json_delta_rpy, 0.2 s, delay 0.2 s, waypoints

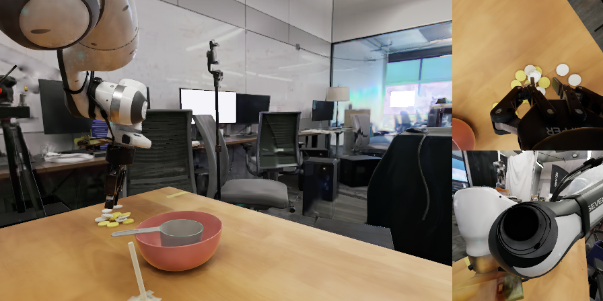R 533 388 40, -25 3 -97, 55 83 -12, 39. Camera 260 -366 285, 69 71 -14, 72 -69 -2

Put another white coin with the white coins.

{"arm": {"position": {"x": -17.3, "y": -12.3, "z": -5.0}, "rotation": {"roll": -4.0, "pitch": -7.6, "yaw": -24.8}, "grip": 0.46}}
